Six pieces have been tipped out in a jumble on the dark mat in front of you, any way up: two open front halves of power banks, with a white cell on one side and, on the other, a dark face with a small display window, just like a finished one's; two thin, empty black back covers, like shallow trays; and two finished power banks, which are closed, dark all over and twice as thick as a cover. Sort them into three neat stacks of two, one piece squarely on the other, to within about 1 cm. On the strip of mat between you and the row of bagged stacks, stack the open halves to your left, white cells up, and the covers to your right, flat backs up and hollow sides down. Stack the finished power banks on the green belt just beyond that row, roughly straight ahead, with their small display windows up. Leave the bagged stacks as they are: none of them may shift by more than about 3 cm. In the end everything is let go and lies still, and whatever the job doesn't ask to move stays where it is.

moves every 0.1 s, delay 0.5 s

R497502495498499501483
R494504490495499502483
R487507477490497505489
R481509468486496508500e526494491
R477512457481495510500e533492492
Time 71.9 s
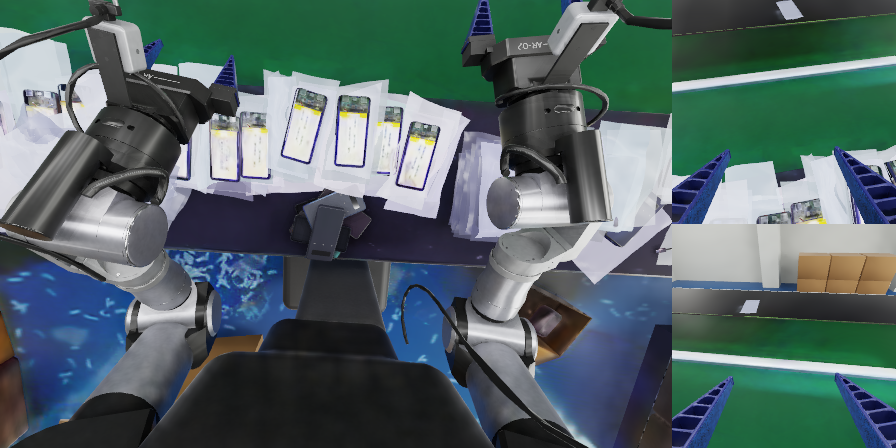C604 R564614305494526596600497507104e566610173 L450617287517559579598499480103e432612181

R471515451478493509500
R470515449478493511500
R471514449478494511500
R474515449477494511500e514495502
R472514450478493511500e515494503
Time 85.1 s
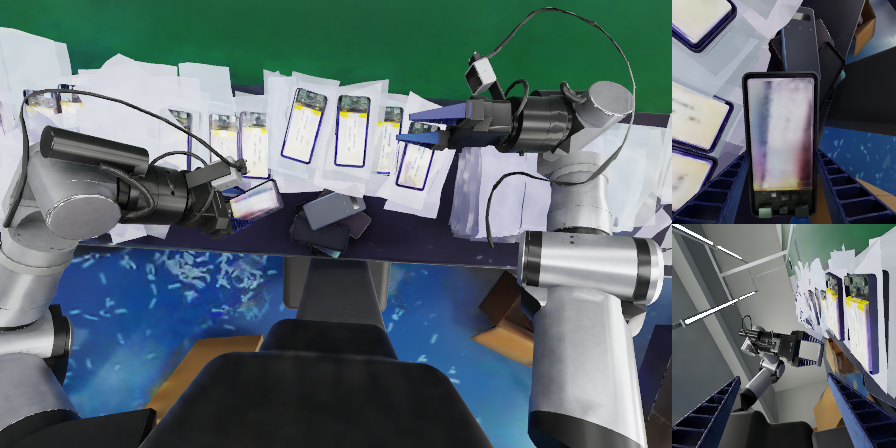C604 R527627260400500506499597474090e578587215 L455650221549585481533461414064e388584182

Re504502496 L495523488504503502490
Re504502496 L497515496
Re504502496 L498509498
Re504502496 L500504500
Re504502496
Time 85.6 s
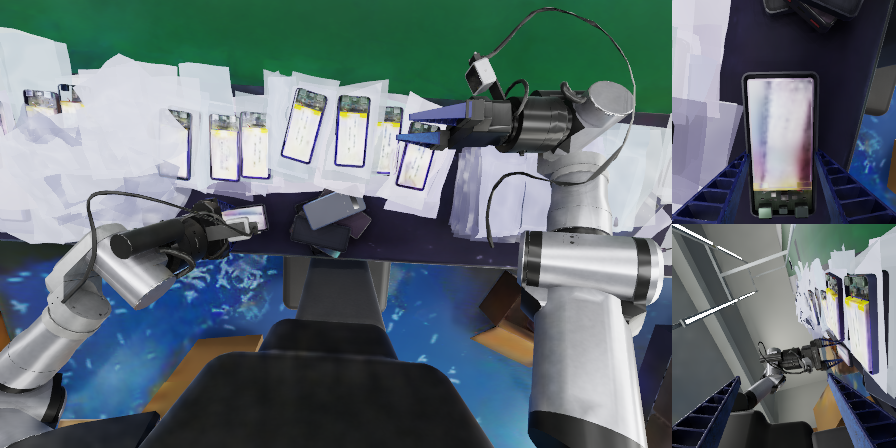C604 R527627260400500506499597474090e578587215 L442671210527596502514498401064e385580163

Re504502496
Re504502496
Re504502496
Re504502496
Re504502496
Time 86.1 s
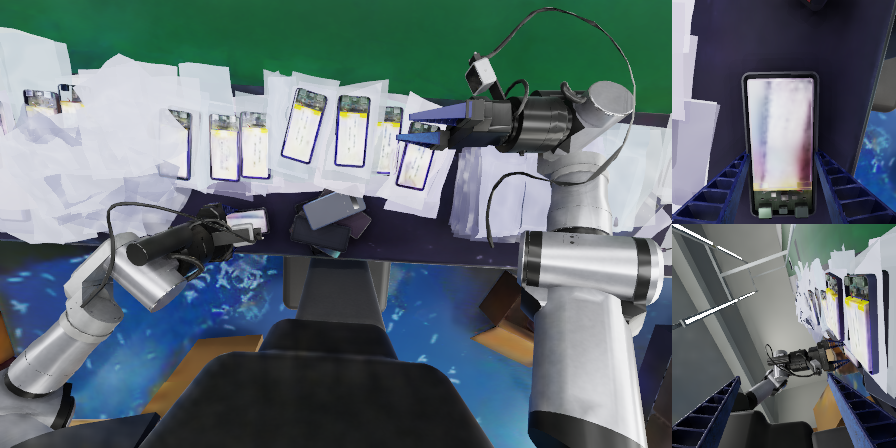C604 R527627260400500506499597474090e578587215 L441676207526596503512500401064e387581159

L500502500
L500504500
L500505500
L499505500
L500504500
L500503501
L500502501
L500500500
hold
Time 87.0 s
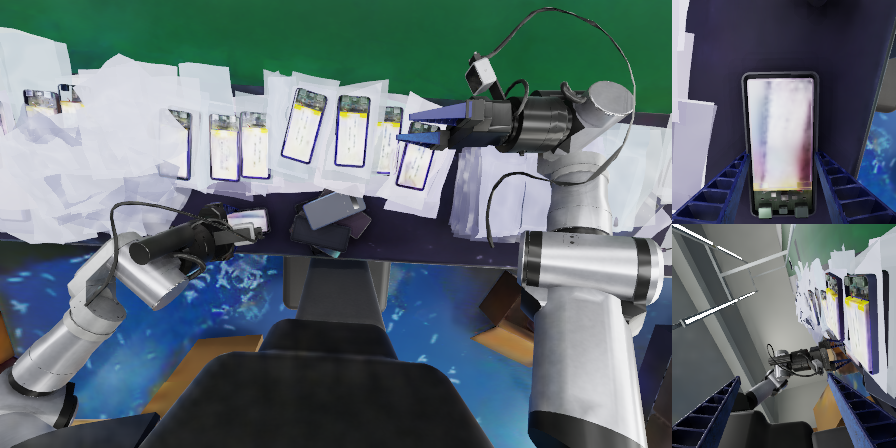C604 R527627260400500506499597474090e578587215 L441678207526596503513500401064e387582159

L500499500
L499498500
hold
hold
hold
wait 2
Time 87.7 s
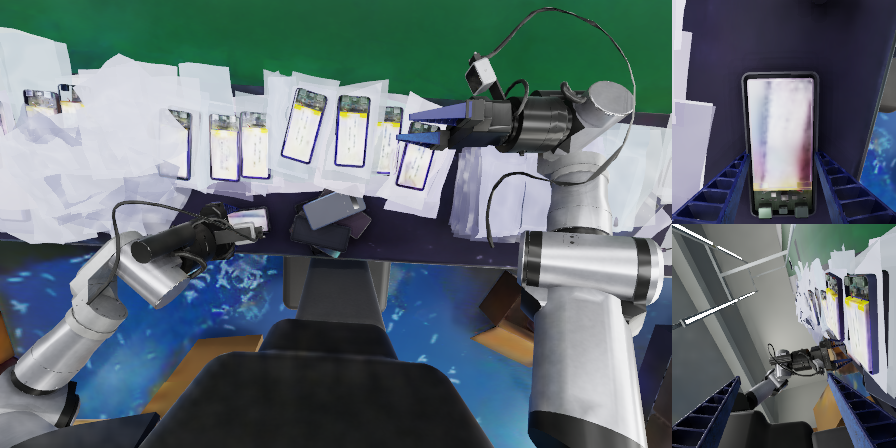C604 R527627260400500506499597474090e578587215 L441679208526596504512500401064e387582159

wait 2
R498501498502498499500 L500500500500500500521
R497502496504496498500 L500500500500500500521
R493505490509491496500 L500498500500500500515
R489507486513487495500 L500495500
R485508483517484494500 L500487502500500499500
R484510481519481494500 L499480503500499497500
R483510479520480493500 L497469507501498494505
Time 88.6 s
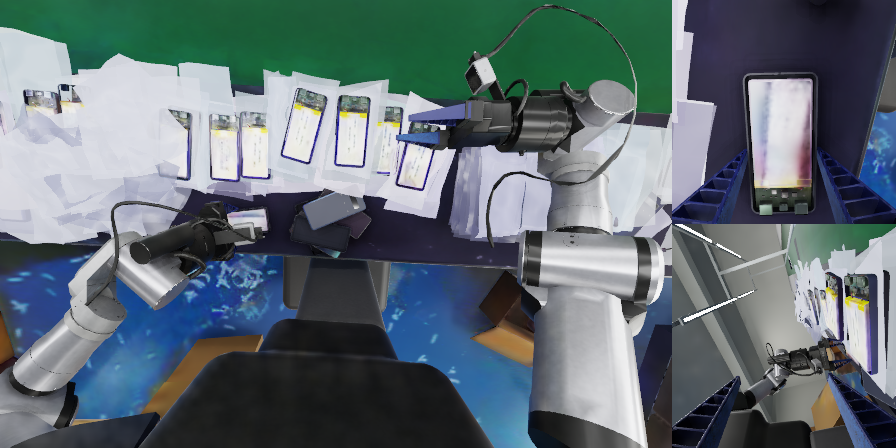C604 R527627259400501505500597476090e578587216 L441678208526596504512500401075e387582159

R483510479521480492500 L496462509502496491505
R485511478522480492500 L495463511503496489500
R484511478521480493500 L494467510503496489500
R484511479521481493500 L494477508502496493500e488464504
R484511479521481493500e514496495 L495486505501498496500e491472508
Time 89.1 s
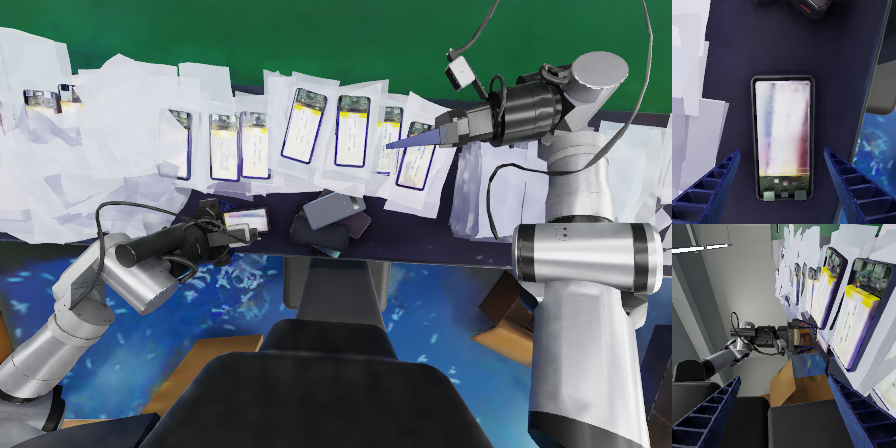C604 R521631252403513481513599506090e575585218 L441671208530595503514499401084e384577160

R484510479522480493500e515493498 L498494501
R485512476521479491500 L498499501
R483509478522480492500
R484509479522480493500 Le497492506
R484509479521480493500 Le497491508
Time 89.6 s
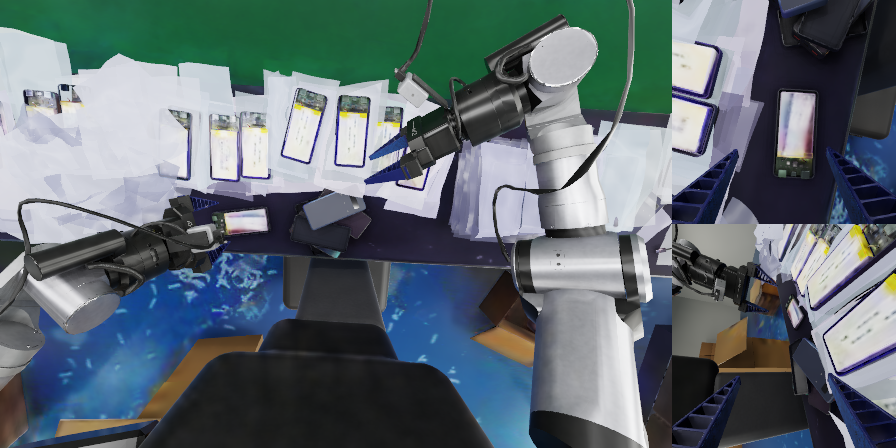C604 R513637241417538460516587547090e579588213 L439655213545589509520500402088e377559160

R484510480521480493500
R484511481521480494500
R484513481521480494500
R485515483521480493500e489498508 Le497491508
R485517483521480493500e486499509 Le497490509
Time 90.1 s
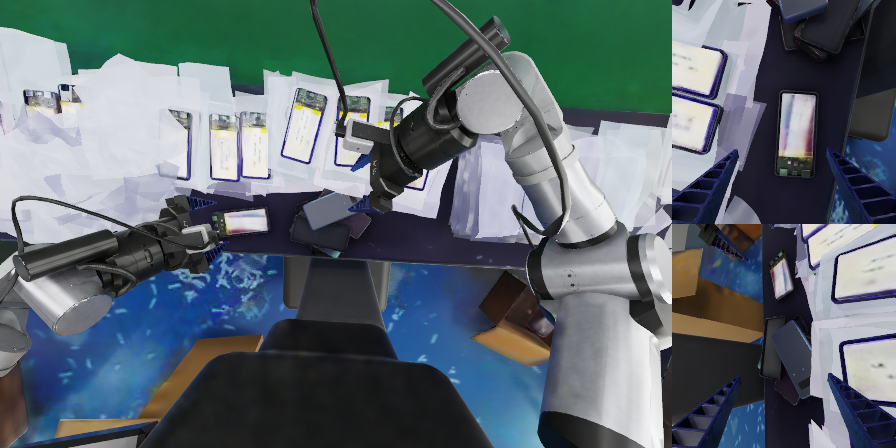C604 R506643231440566454505560580090e582586213 L439654213546588509520500402088e376555162

R488515485518482494500
R489513486515485496500
R493509492511490497500
R494505492506493498500
R497502497503497499500 Le498493506
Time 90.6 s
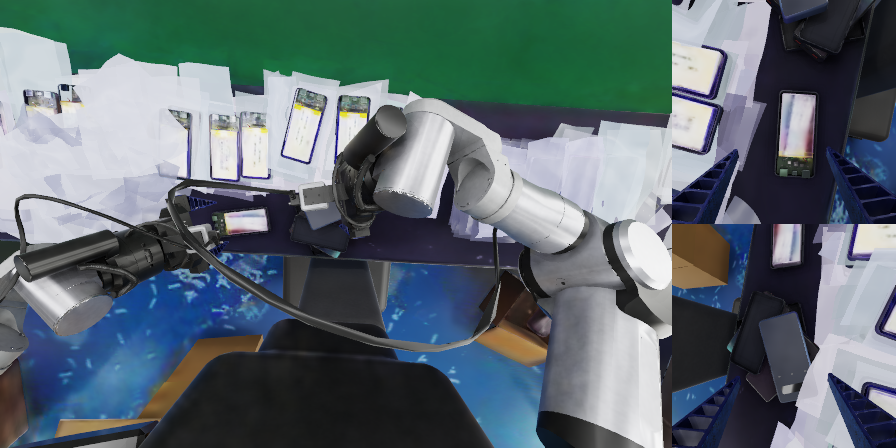C604 R500651223465588467480527594090e578586216 L439654213546588509520500402088e375554164

R498500498 Le498494506
hold
hold
hold
R497503499499499500500
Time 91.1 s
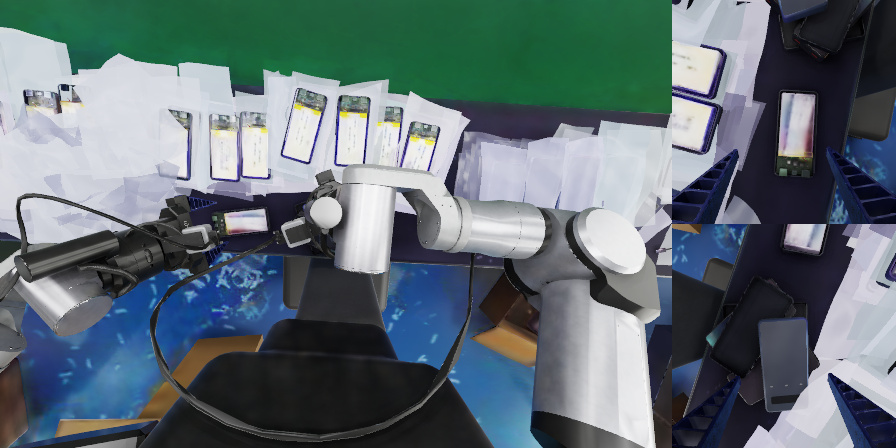C604 R496656219477595480463510592090e573587218 L439654213546588509520500402088e375553165

R495508497498499500500
R491516495496499499500
R489521494495499499500
R491521494495500499500
R495519496497500499500
R498517497
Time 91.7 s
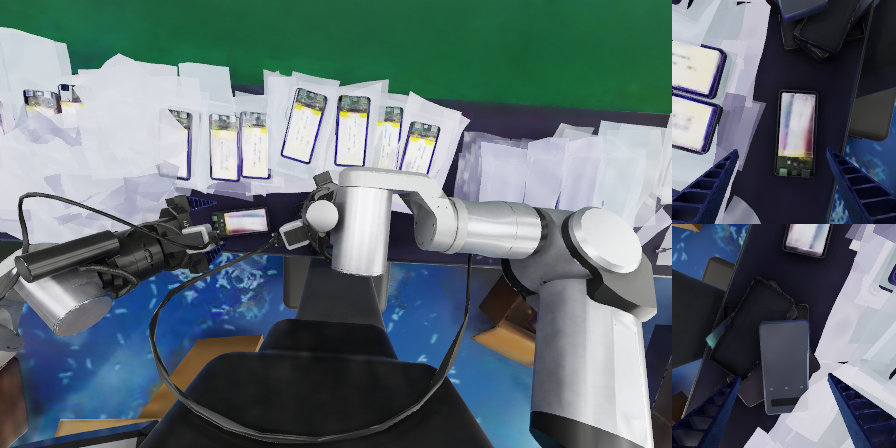C604 R495657218477595480462510592090e571587218 L439655213546588509520500402088e375552166

R499516498
R500511499
R499507499
R499504500500501501463
R499502499500501501463
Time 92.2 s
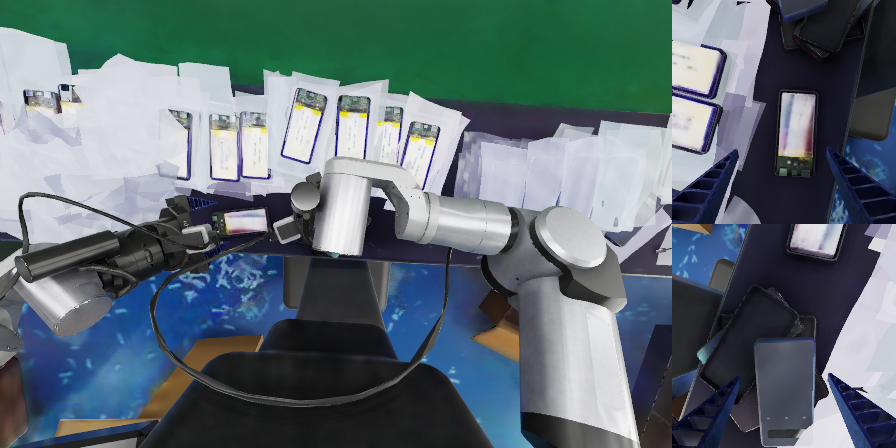C604 R492666216479594474461516591090e566590217 L439655213546588509520500402088e375551166

R500501500500500500476
R499500499500500500489
R499500499500500500489
R500500499500500500489
R499498496
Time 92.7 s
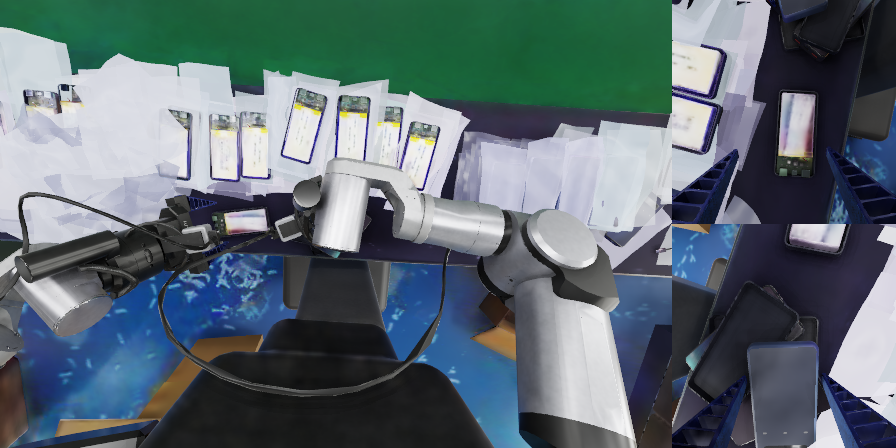C604 R491670216479594474461516591071e565592215 L439655213546588509520500402088e375551166

R499497493
R500489491
R500482491
R499471495
R498464499
R498470503
R498479502
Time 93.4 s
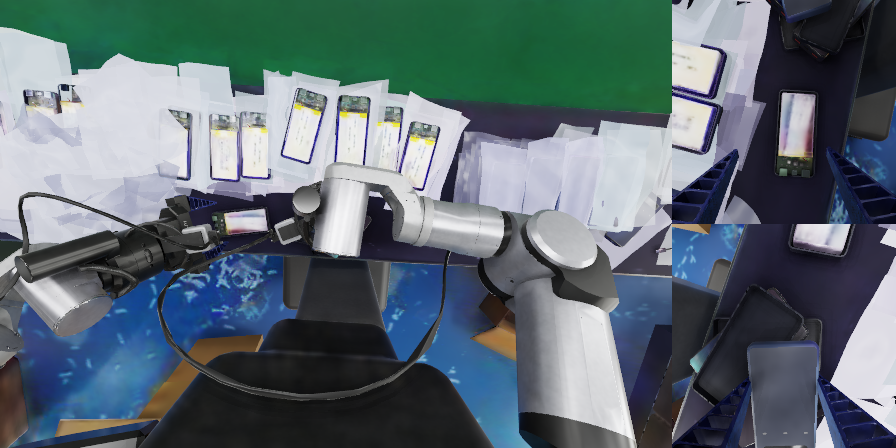C604 R491669214479594474462516591064e566592215 L439655213546588509520500402088e375551166

R500490502
R499495502
R500498501
R500498501
hold
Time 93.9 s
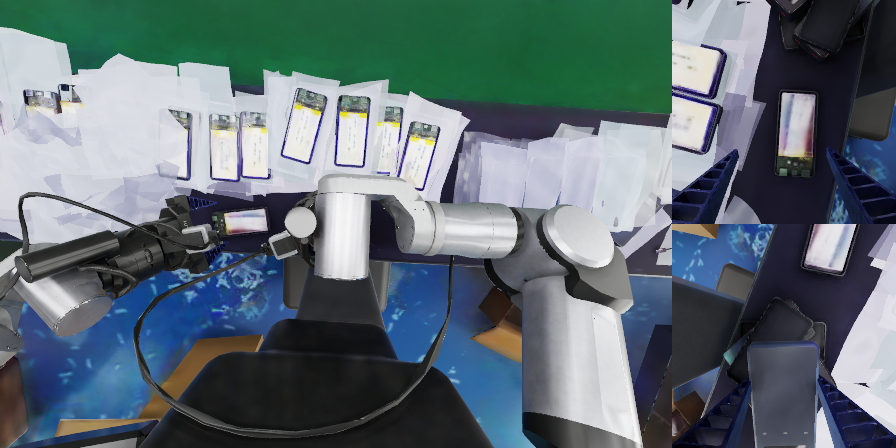C604 R491656211479594474461517591064e567589218 L439655213546588509520500402088e375551166

hold
hold
hold
hold
hold
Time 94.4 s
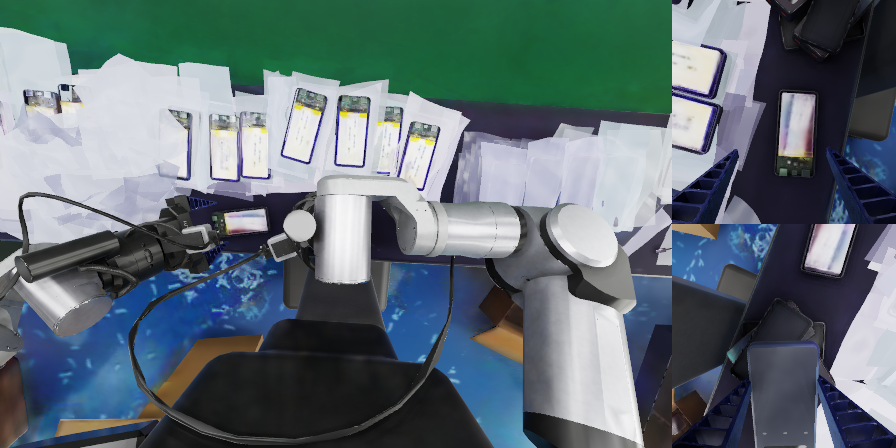C604 R491654211479594474461516591064e567588218 L439655213546588509520500402088e375552166

R500498502498502502490 L503498502498498498500
R501496504496504503490 L507495504496497496500
R502492510491510506490 L513488509491494492500
R502489514487515508490 L519483513486491488500
R504486520484520510490 L524479519483488485500
R503483520482522511490 L528476521481486483500
R505483523482523511490 L529475523481486482500
R504483522482523512490 L529475522480486482500
R505483523482523512490 L530476522480486482500
R505483522481523512490 L531478523480487482500
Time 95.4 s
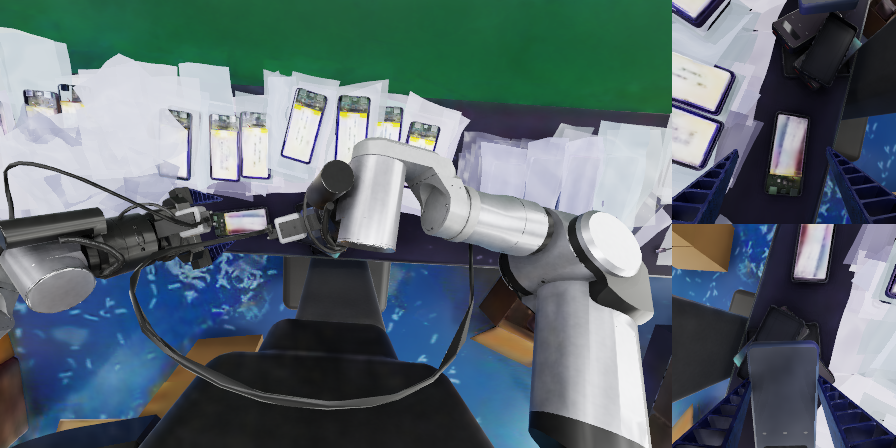C604 R492650215465587465474527593064e574588216 L446649216558581501530479407088e375555171

R505484523481523511490 L533483523480487482500
R506485523481522511490 L534486524480486482500
R506487525481522512490 L535489524479486482500
R507491526481523512490 L536491524479486482500e527538506
R507494527481523511490 L536491524480486482500e529537503
